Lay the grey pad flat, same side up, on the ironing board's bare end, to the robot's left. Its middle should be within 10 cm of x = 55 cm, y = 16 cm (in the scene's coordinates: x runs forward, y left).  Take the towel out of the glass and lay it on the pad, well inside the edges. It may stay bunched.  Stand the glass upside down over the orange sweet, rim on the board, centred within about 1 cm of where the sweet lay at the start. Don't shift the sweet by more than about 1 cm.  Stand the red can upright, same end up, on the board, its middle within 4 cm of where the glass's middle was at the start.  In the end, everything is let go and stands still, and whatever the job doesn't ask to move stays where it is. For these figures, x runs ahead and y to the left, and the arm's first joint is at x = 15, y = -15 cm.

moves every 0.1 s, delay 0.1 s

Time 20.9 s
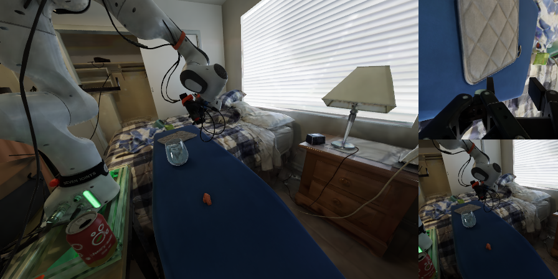C522 R469545441451564559459423549044e418430355

R499498501
hold
hold
hold
hold
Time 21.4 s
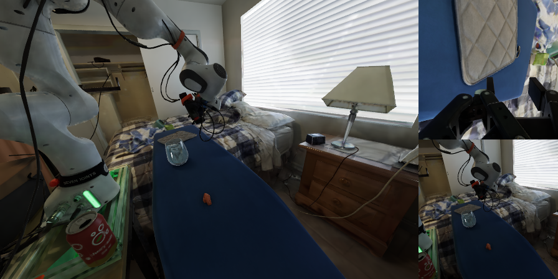C522 R469544441451564559459423549044e417430355

hold
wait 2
R500502497498500499500e498499501
R498505489494500499500e493497502
R495508476488499497500e484494504
R494509461482499495500e473490506
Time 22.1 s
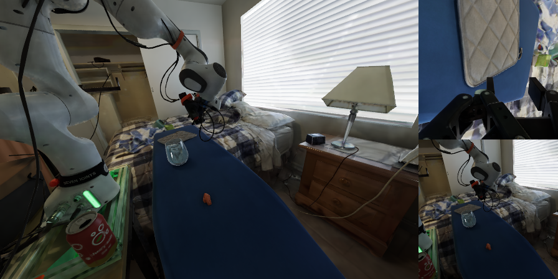C522 R468545439450566557458425551044e416430355

R493507448476499492500e461486506
R492501437472500489500e449483503
R492492429469502487500e438482497
R493483424469504484500e430482488
R494475422470505482500e426485477
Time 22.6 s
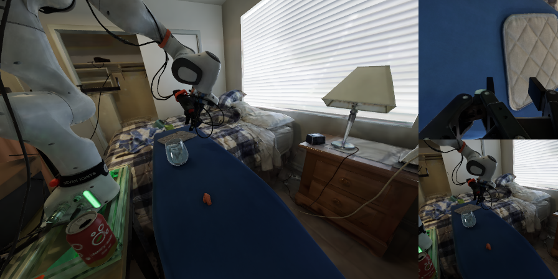C522 R467548417456585531452449571044e404426355

R493470424474506480500e424489465
R491468429478507480500e427495452
R488471437484508480500e432501439
R486477447489507481500e441508429
R484486459494506482500e452515421
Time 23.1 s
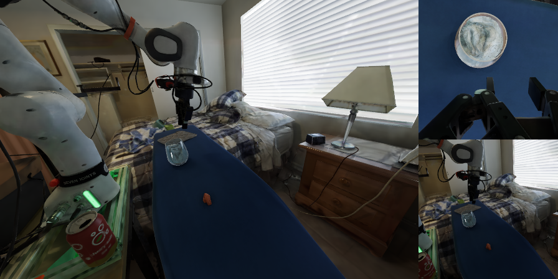C522 R466537387478598500451489587044e381423343

R483495471498504484500e465522418
R482504484502503487500e477527418
R482510495505501490500e488530421
R483514504507500492500e498531428
R484515511507499494500e504530438
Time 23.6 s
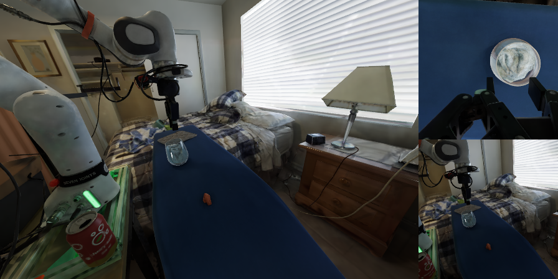C522 R461535373495600493456504590044e368429318

R486514514507498495500e507526451
R490510515506498497500e507519465
R495506514506498498500e507512479
R499504512505498499500
R501503510503499500500
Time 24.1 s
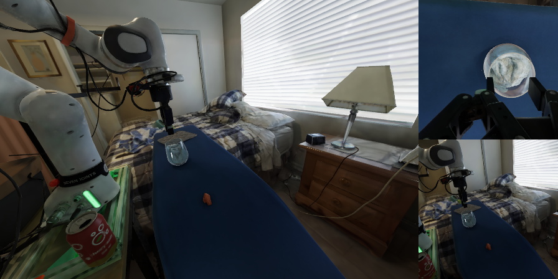C522 R456539374500600497456502590044e368437303

R502503508
R503503508
R503503508
R503503507
R502502504
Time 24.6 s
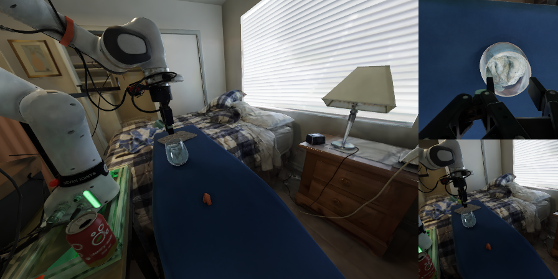C522 R456539376500600500456500590044e369437302

R503501502
R503501500
R503500499
R502500499
R502499499
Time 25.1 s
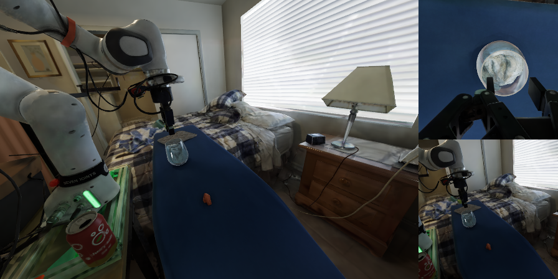C522 R456540377499600500455500590044e370437302

R502498499
R501498499
hold
hold
hold
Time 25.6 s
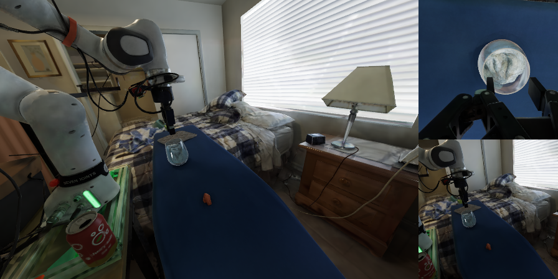C522 R457540377500600500456500590044e371436303

hold
R499508500500499500491
R500517500500499500491
R500527500500499500488
R500534501501500500494
R498533501501500500495
R498529501
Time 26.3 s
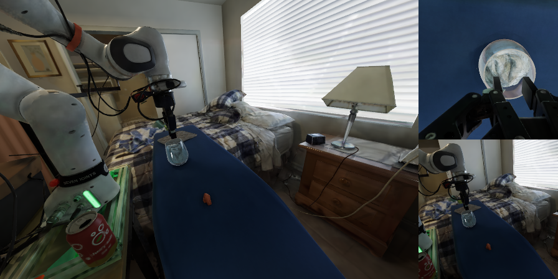C522 R458545376500600500456500590029e373435305

R498525501
R498523502
R497522502
R497522502e514496506
R497521502e515496506
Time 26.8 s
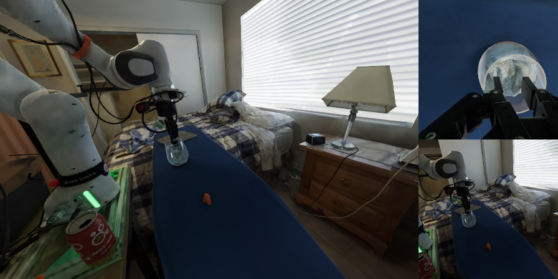C522 R458553376500600499455500590029e377432309

R497521502
R497515502
R496511502
R496506502
R497504503
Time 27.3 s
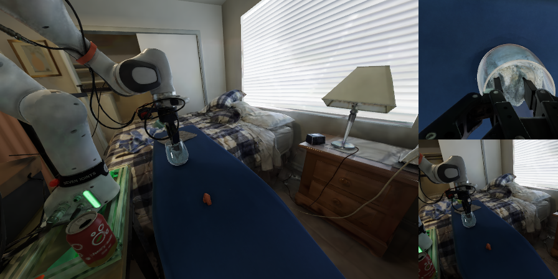C522 R458558376500600499455501589029e380430312

R496504503501500500472
R497504503501500500472
R497504502501500500475
R497502501501500500483
R498501500500500500492
